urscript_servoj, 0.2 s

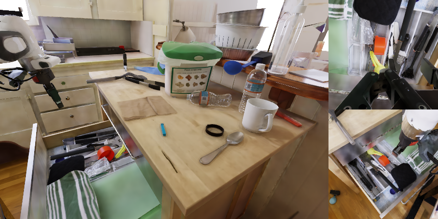R joints -12 -9 36 -165 -11 167 40, 366 147 -27, 20 -5 -98, 11 99 -3, 46. Camera 197 -634 310, 66 58 -47, 68 -73 4
servoj([-0.2015, -0.1567, 0.6314, -2.8734, -0.1900, 2.9088, 0.7000])
rq_move(122)

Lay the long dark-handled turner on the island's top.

servoj([-0.3472, 0.0978, 0.6614, -2.7482, -0.6430, 2.9273, 1.0554])
rq_move(123)
